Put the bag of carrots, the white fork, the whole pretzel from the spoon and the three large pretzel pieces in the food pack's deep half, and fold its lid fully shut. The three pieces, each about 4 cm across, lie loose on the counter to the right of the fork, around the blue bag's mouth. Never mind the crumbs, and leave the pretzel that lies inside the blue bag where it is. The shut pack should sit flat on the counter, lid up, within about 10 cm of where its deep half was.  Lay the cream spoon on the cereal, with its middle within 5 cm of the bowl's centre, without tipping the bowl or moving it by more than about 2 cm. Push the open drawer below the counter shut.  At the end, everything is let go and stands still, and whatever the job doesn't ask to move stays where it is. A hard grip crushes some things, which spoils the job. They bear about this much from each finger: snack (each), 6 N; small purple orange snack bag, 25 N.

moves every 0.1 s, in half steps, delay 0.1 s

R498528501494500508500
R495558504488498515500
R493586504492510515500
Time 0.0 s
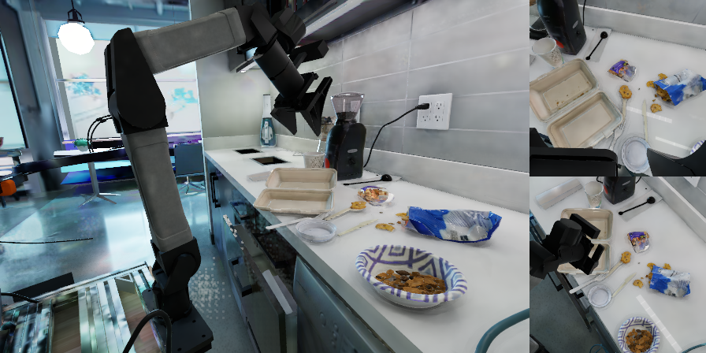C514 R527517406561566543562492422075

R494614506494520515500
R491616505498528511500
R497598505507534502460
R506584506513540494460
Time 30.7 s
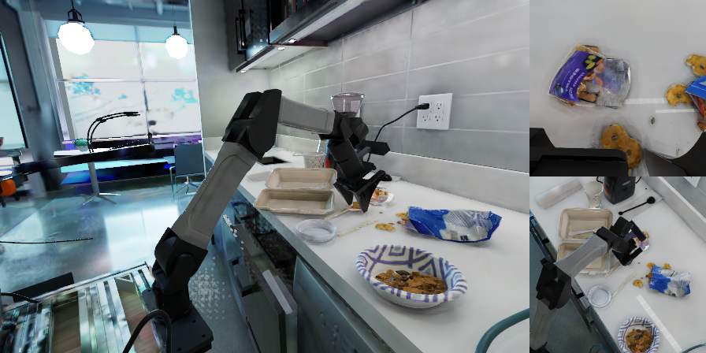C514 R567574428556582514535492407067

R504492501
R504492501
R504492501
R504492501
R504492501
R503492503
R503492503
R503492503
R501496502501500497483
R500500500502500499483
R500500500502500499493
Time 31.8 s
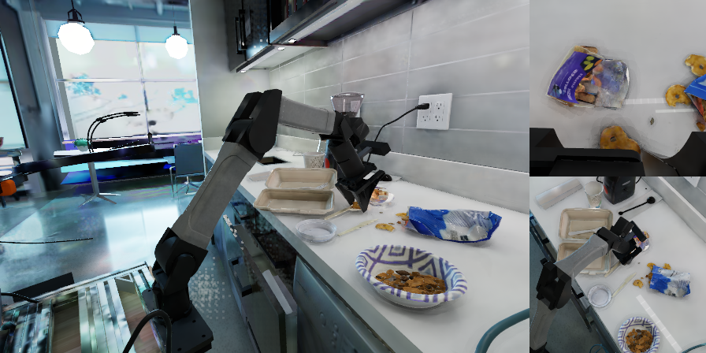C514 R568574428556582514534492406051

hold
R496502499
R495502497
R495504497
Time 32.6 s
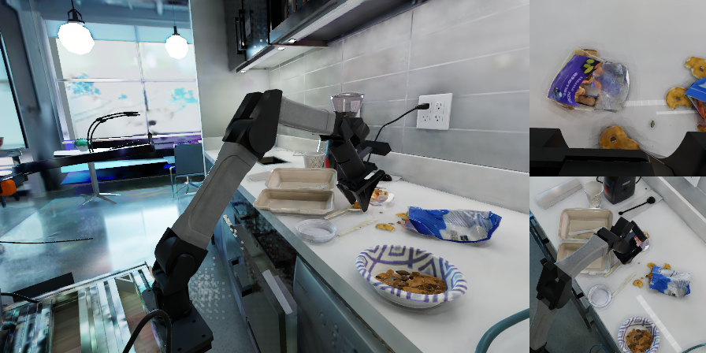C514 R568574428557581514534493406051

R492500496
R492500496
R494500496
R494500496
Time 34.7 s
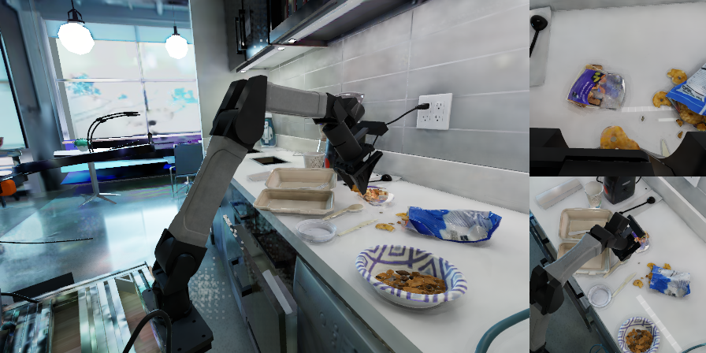C514 R566558427563575519533496406051

R509486508504498494500
R510494509
R510494509
R511494507
R511494507
R509494508
R509494508
R509494508
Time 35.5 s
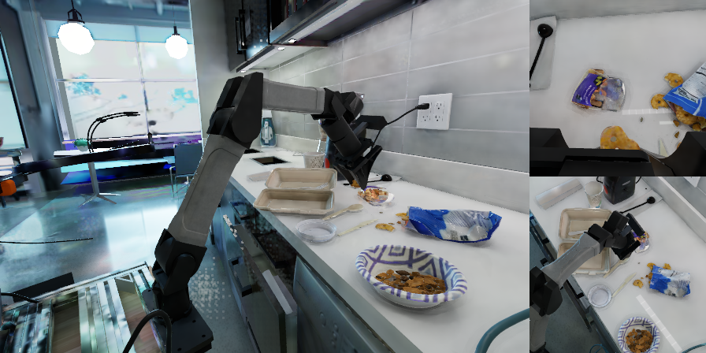C514 R567557427564574519533496406051

R508494506
R506496504
R503498503
hold
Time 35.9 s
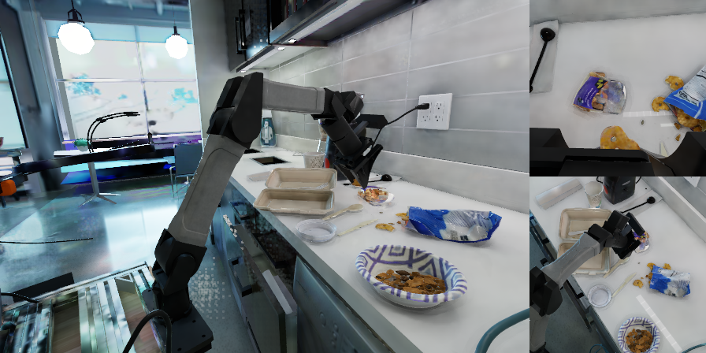C514 R567556428565573520533497406051

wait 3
R482484523501492497500
R464466544504484492500
R447458562505474490500
R433452575508464487500
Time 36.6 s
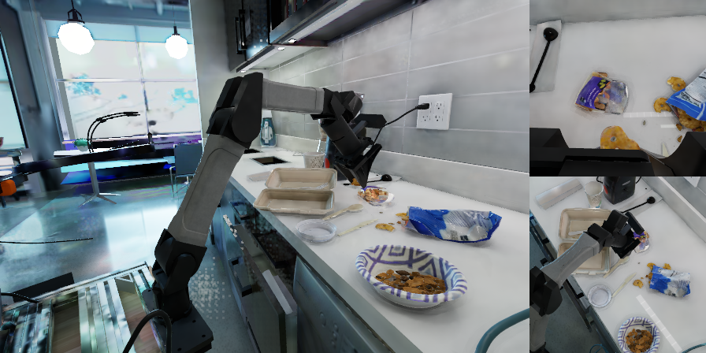C514 R566555431565572523538496407051

R431454572509464489500
R433472565506464492500
R437490563502464493500
R435506558500466494500
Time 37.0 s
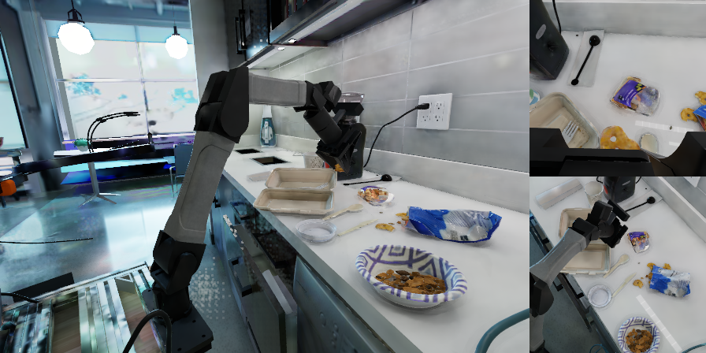C514 R557547443564566539554498416051

R430510562498464494500
R427504565500462494500
R434496560502464493500
R432494561504462492500
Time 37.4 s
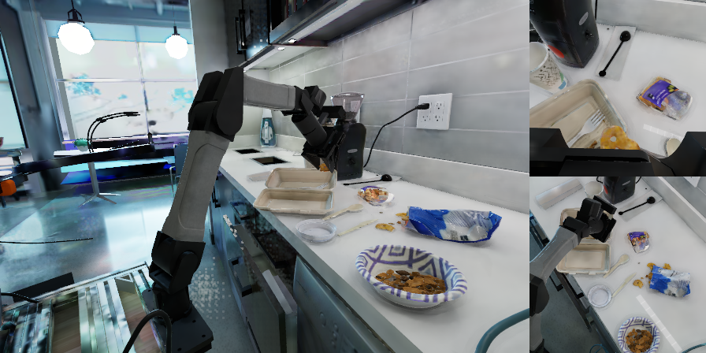C514 R547549454557565550569496427051

R430494562503462491500
R433496558503464491500
R428498562505464490500
R428498562505462490500
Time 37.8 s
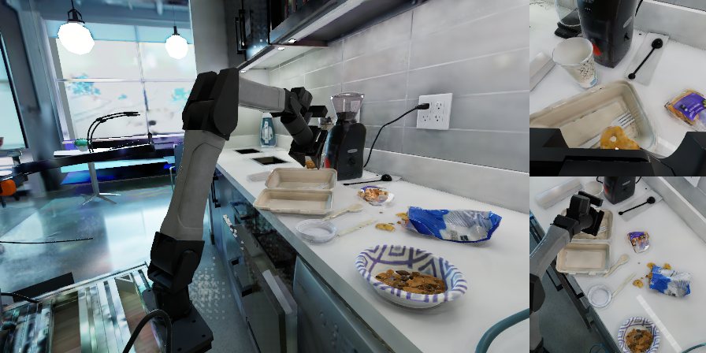C514 R538549465550562561580494441051

R431498559505464490500
R437516557501470496500
R443538555496474499500
R448558551492478503500
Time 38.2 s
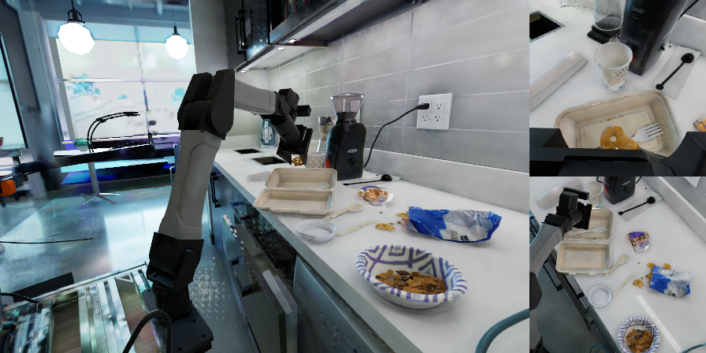C514 R529547475542558570589492455051

R463562540491484503500
R479578530487490506500
R488580521485496507500
R493578517485498507500
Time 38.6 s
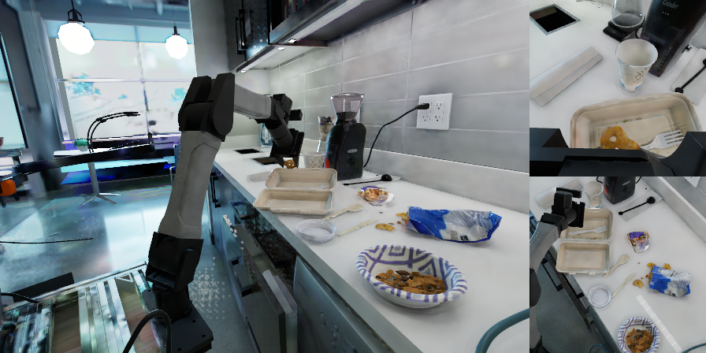C514 R525553479537560571591491460051

R491570516487498506500
R491560516489498506500
R491548516491498503500
R492544513492498503500
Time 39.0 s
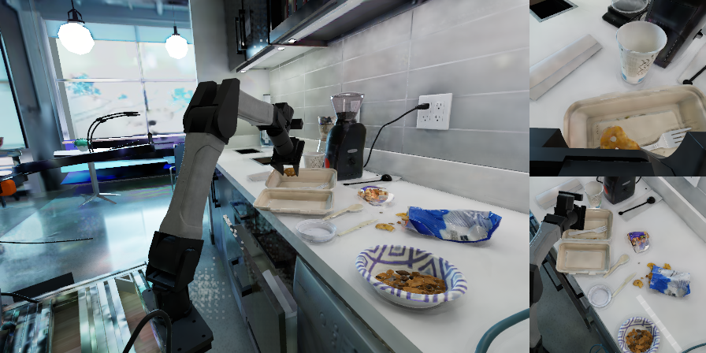C514 R524559480535564569592492461051

R493546511491498503500
R492550509491498505500
R492556509489498506500
R492554507489498506500
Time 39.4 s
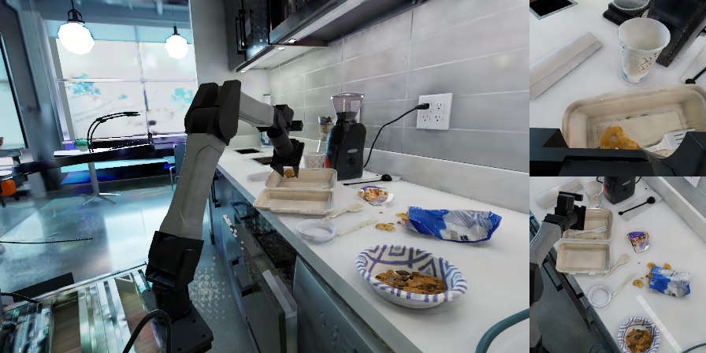C514 R524561480534564568592492461051

R492548507491498505500
R492540507492498503500
R492536507492498503500
R492536507492498503500
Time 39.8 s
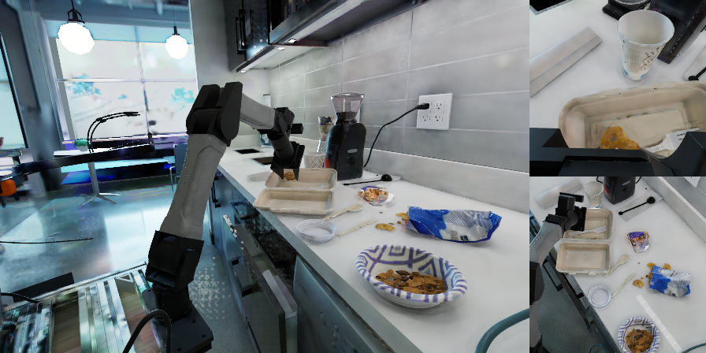C514 R524562480534565568592492462051

R492536507493498504510
R491532505495500504510
R495520504496500501506
R496506501
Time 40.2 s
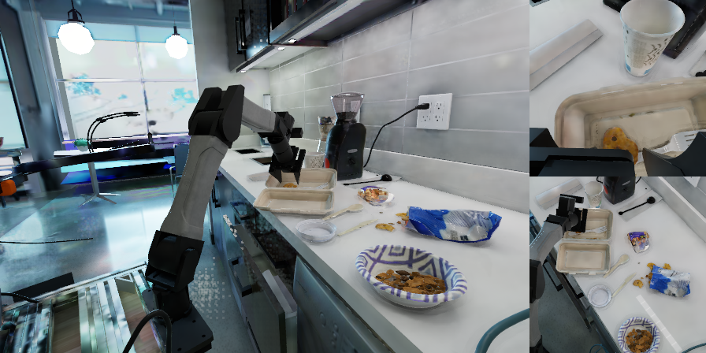C514 R523567481532568566592492463060

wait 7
R501470496506500498500
R498438494511500494500
R504396480516504492500
R509354465521508489500
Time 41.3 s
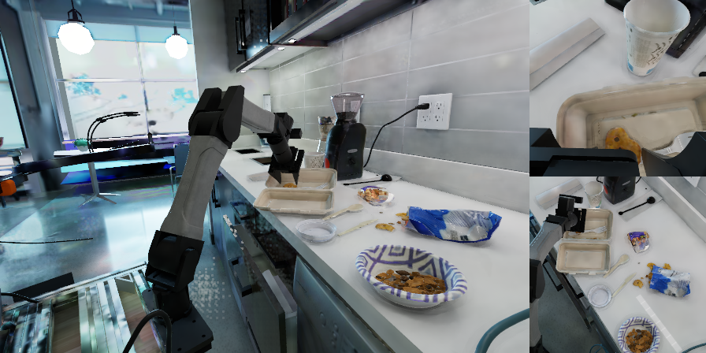C514 R523566481532567567593492463060

R508362468520506489500
R519384445515512493500
R536424425506518498500
R548454406497524503500
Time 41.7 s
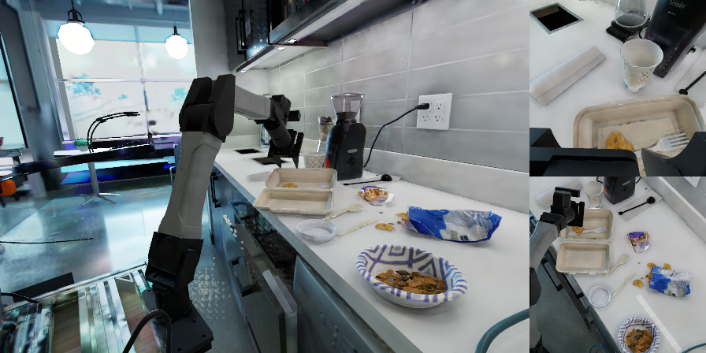C514 R525549479538558572591491460060

R535474416493520504500
R528486413492520507500
R524492408490520508500
R529492397491522510500
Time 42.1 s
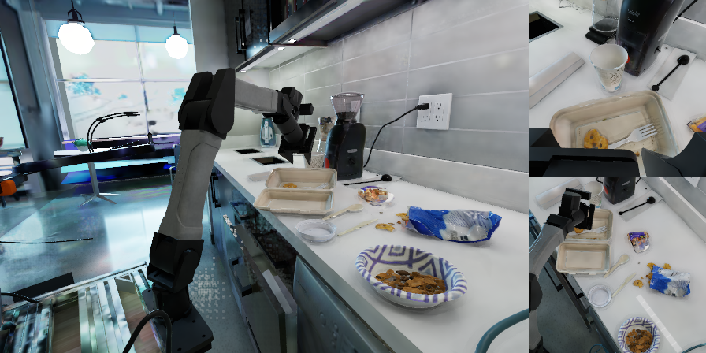C514 R533547469544559568587491451060

R523486412492518507500
R528482408494520506466
R526484407494522506466
R529486397492524509480
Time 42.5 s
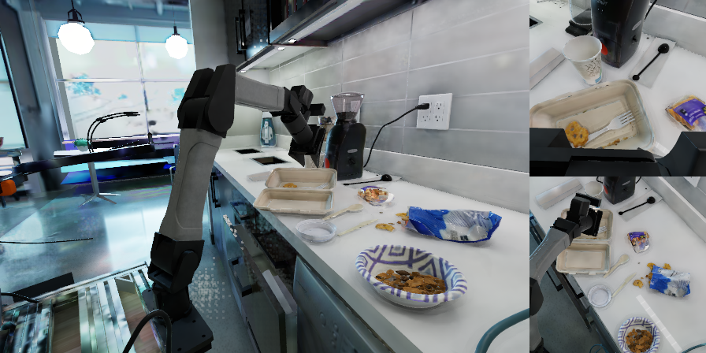C514 R541547459549562562582492444026

R517488414492520507500
R521488413492522507505
R520488409492522507500
R526488401492524509500
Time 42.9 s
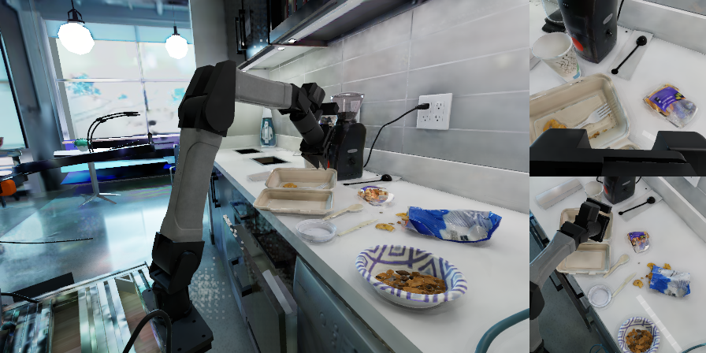C514 R547548448553564555576492436026

R517486414494520506500
R519494411494522508500
R517502414492522509500
R519510411493522511500
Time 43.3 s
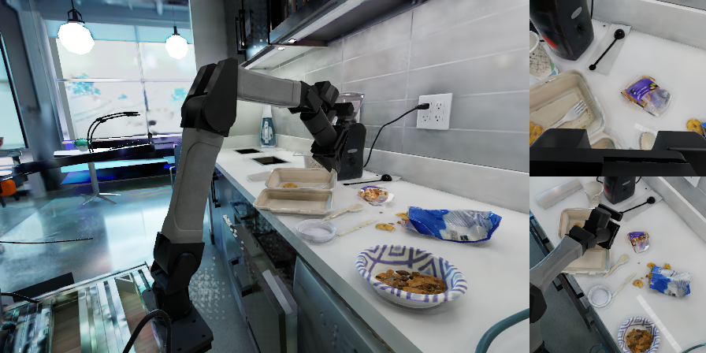C514 R554549438557566548570492429026

R517534420488520515500
R511552433487516517500
R500566451486512520500
R492568465486508522500
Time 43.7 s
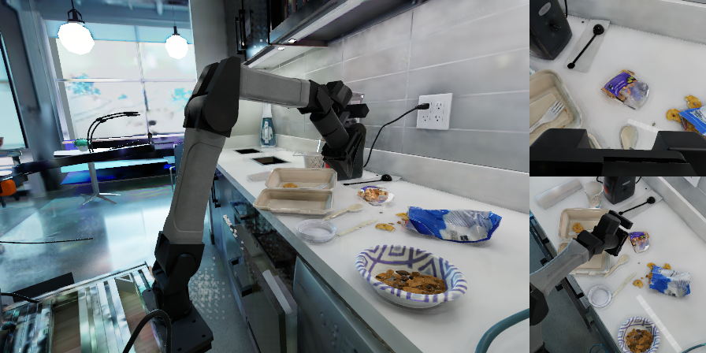C514 R560550429560568542564492423026

R489578472484506522500
R489574472486506522500
R489564472487506519500
R489558472487506519500
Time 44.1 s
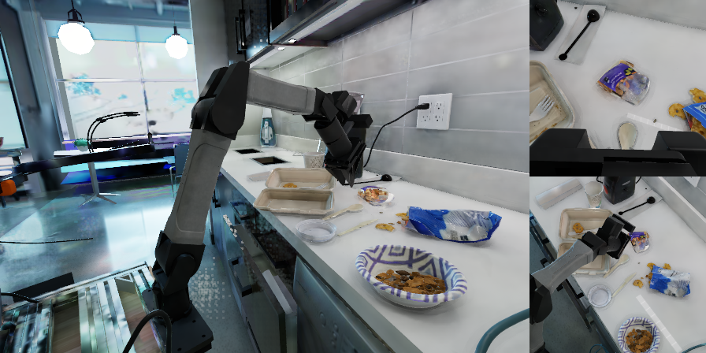C514 R560558429556573539563492423026

R489552474489506516500
R487550475489506516500
R487546475491506516500
R489544474490506514500
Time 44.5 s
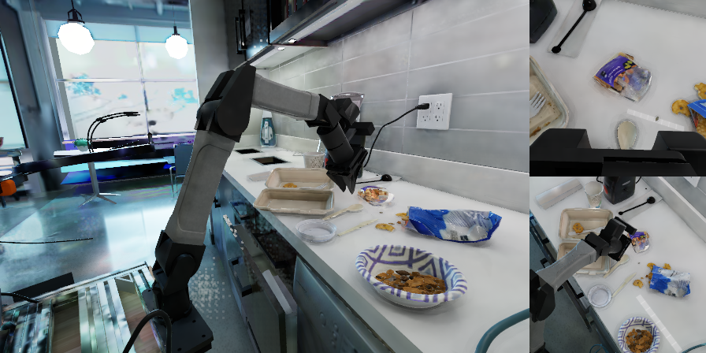C514 R560562428554575538563493423026

R489542474490506514500
R489538474490506514500
R487534475492506513500
R487528475491506511500
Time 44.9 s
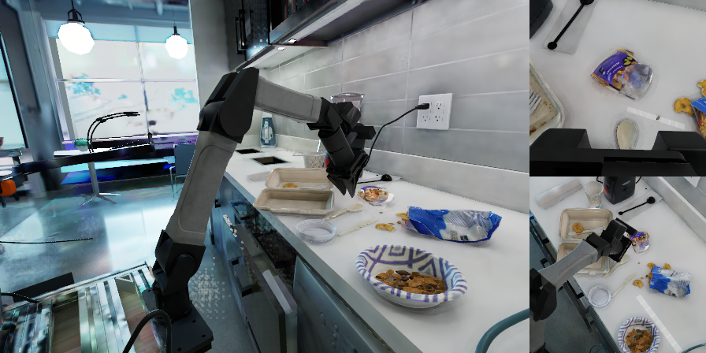C514 R561564428553576537563493423026

R487524475493504511500
R488524477493504511500
R488522477493504511500
R487522479493504511500
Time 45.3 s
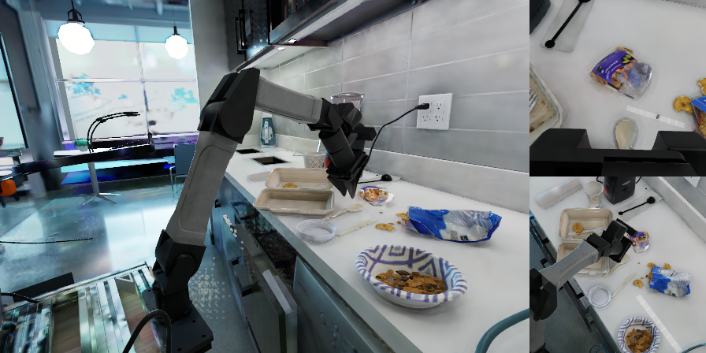C514 R561565427553577536563493422026

R489520485494502508500
R491516492496502506500
R494508496
hold
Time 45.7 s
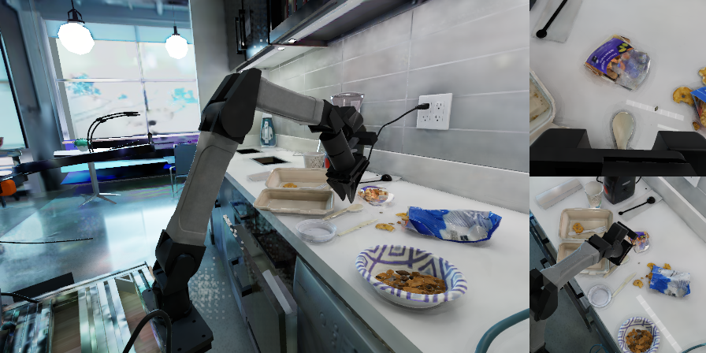C514 R559567425550580533562494422026

hold
R503496503
R503496503
R503496503
R501496504
R501496504
R501496504
R503496503
R503496501
R498508501500506500500
R494518502499512503500
R494520500499514503500
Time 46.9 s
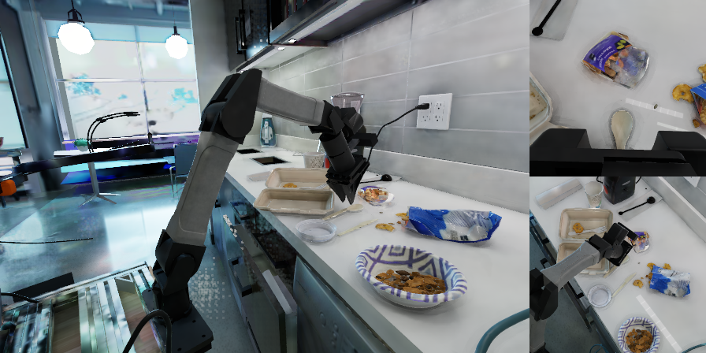C514 R558568424550581531560493420026

R499522503499510503500
R500522506499506503500
R501520508
R501520508
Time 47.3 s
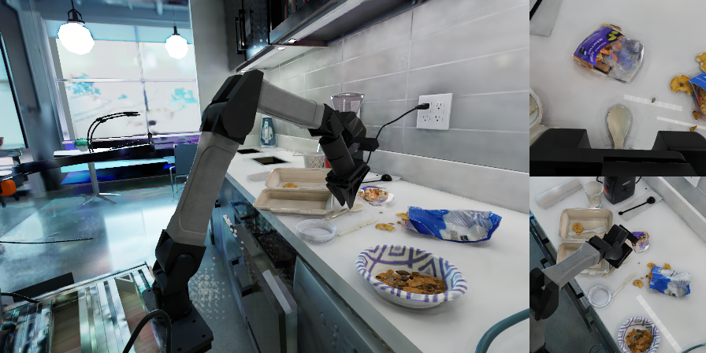C514 R558571423550582527556493417026

R501516508499500503500
R501516508
R501514508
R501512508
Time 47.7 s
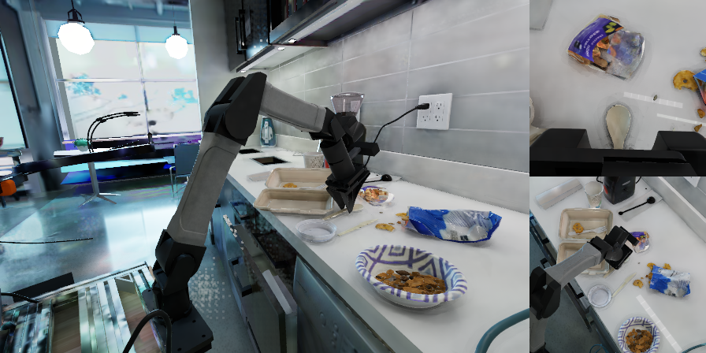C514 R557574422548584526555494417026

R501510508500498500500
R501510508
R501508510
R501506510
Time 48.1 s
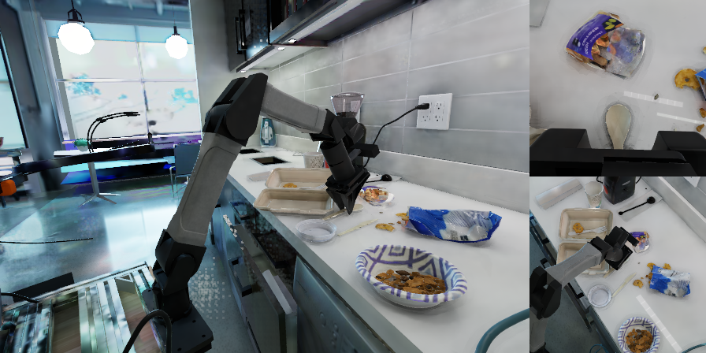C514 R557574422548584526555494417026

R503504509
R503504509
R501504510
R503504508
R503504508
R503504508
R503504508
R503504508
R503504508
R503504508
R503504508502498499475
R503504508502498499475
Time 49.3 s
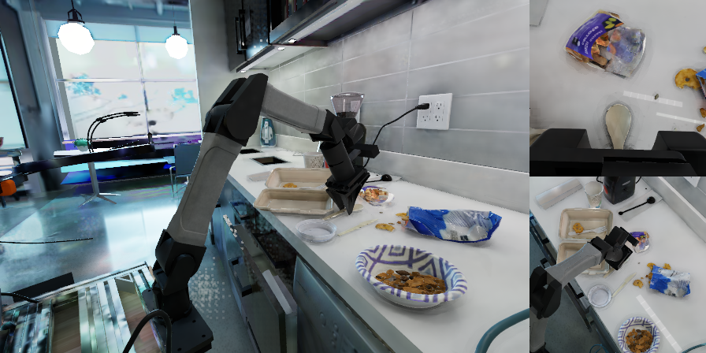C514 R557574423548584525556493417013

R502504506500498500488
R501504504500498500491
R501504504500498500491
R501504504500500500491
R501504504
R501504504
R501504504
R501504504
R501504504
R501504504
R501504504
R501504504
R501502504
R501504504
R501504504
R501502504
R501504504
R506498498
R510492492502502499491
R516478486505504496491
R520464478506506492491
R520428472510508486491
R521390463514508478491
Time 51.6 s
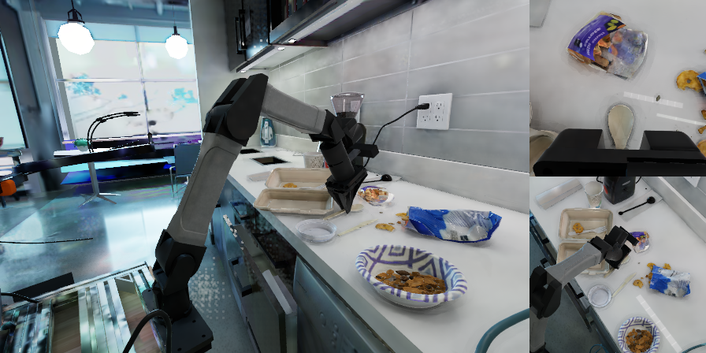C514 R558574423548584526556494417010

R518352439516510473491
R510356448514508474491
R499336435514506472491
R487376418507508483491
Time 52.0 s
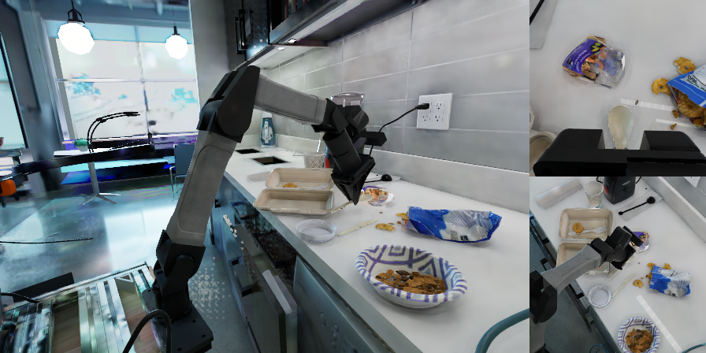C514 R562562417557577528551494414010

R479410400500510494491
R471438381496512501491
R462460401494510506491
R455466405494508508491
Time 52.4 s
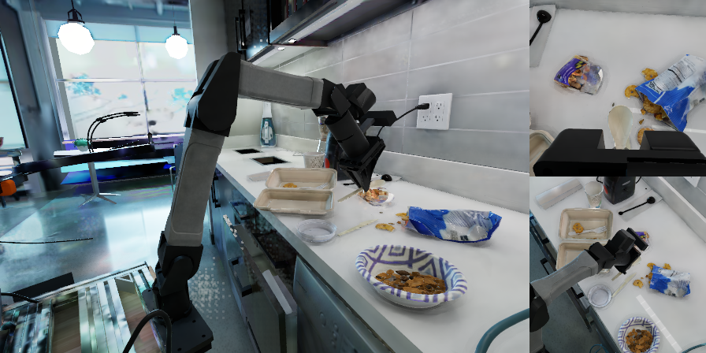C514 R564554404561575523544492410010

R454464406496510508491
R452460396496510508491
R456456407497510505491
R458454407497510503491
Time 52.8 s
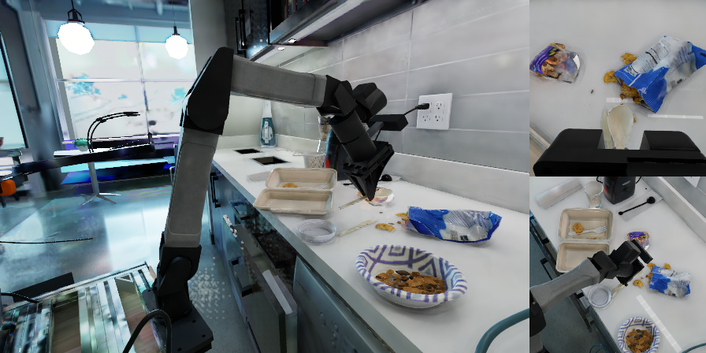C514 R562555391559579517538492408010

R454458408497512505491
R451462398496514508491
R454462412498512507491
R452464413498512507491
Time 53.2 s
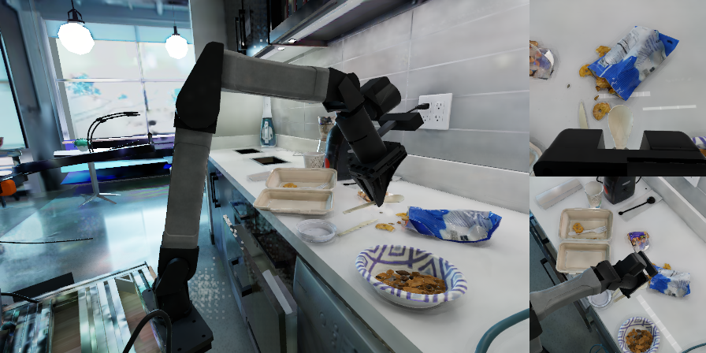C514 R561554378558581511530491405010

R450464414498512507491
R447464404498514507491
R449462418499512504491
R449462418499512504491
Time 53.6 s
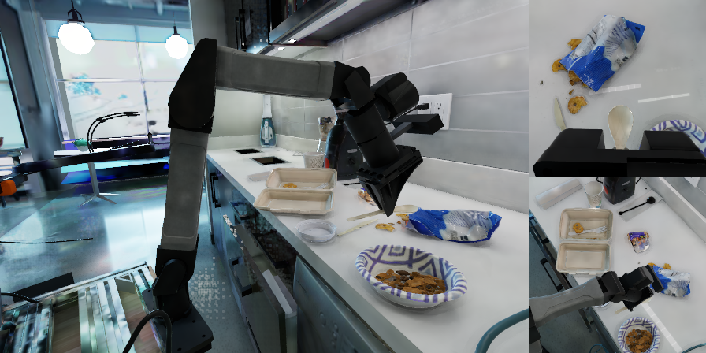C514 R560555365555583505521491403010

R447462419500514506491
R447462410500516506491
R451460424499514504491
R456478432501512508491
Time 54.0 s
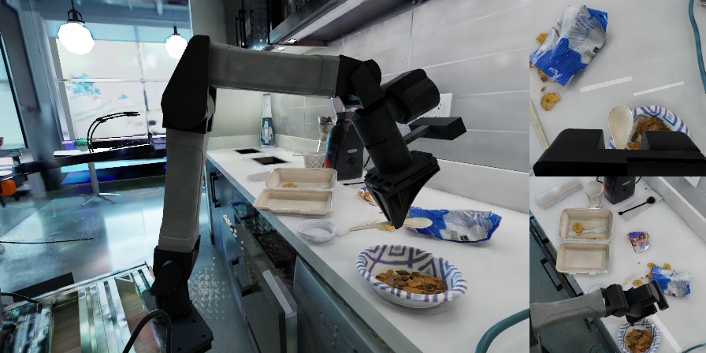C514 R557556352552586499512492401010

R462494439502512512491
R467508439503514514491
R471508451503510514491
R475518468503506516491
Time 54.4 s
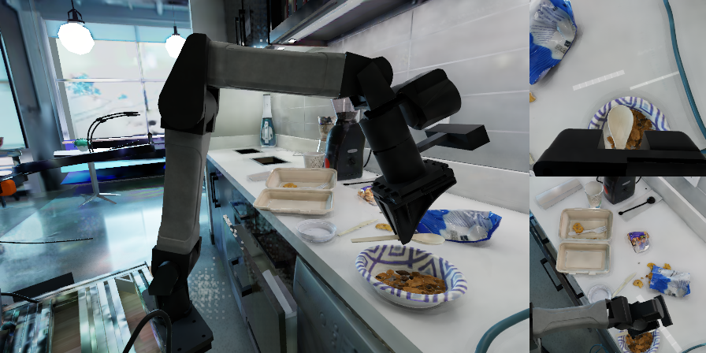C514 R555559342547588495504492400010

R478518484503502516491
R480516490503500514491
R480512492503500514491
R482502491503500509491
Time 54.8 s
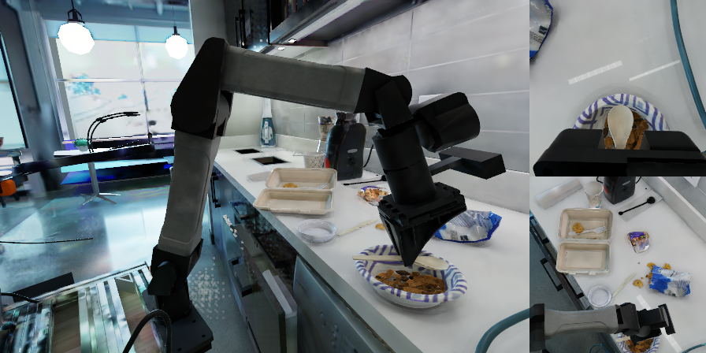C514 R555566341540592496504493400010

R482492491503500508491
R482488491
R482486491501500504491
R482490491502500506491
